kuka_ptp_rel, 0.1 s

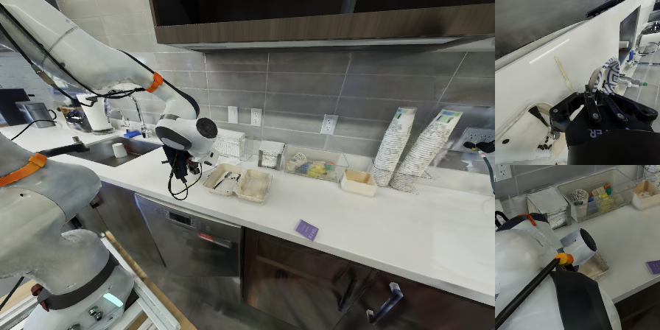R joints -53 -20 50 -152 76 118 -40, 434 122 113, 20 67 -71, 20 69 70, 13. Camera 35 -461 492, 74 47 -49, 55 -84 3

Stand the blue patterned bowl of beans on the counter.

PTP_REL {A1 1.25, A2 -0.19, A3 0.90, A4 -0.10, A5 0.67, A6 0.36, A7 0.00}
GRIP(13.2)
